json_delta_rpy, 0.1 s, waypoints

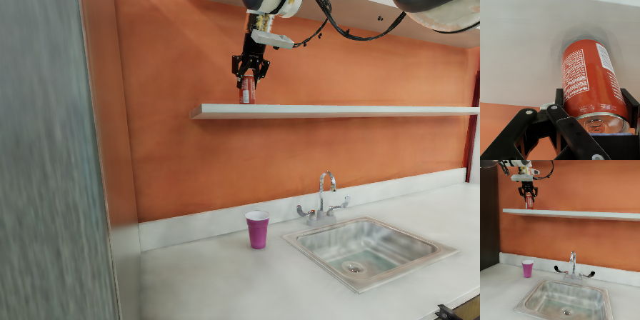R 726 110 581, 41 6 -91, -15 99 0, 58. Camera -47 463 438, 92 -38 -14, -39 -92 -3

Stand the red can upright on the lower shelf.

{"arm": {"position": {"x": -1.6, "y": -0.1, "z": 0.5}, "rotation": {"roll": 0.2, "pitch": 0.0, "yaw": 0.5}, "grip": 1.00}}
